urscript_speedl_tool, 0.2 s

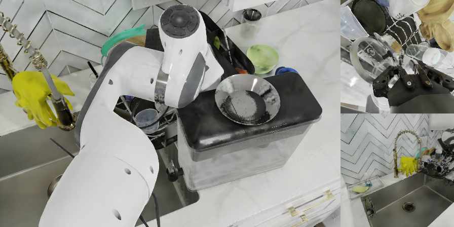R 56 685 602, 12 90 43, 12 -44 89, 34. Camera 832, 0 82 57, 100 1 0

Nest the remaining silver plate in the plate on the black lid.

speedl(in_tool([-0.005, -0.009, -0.001, -0.03, 0.00, 0.04]), a=5)
rq_move(254)
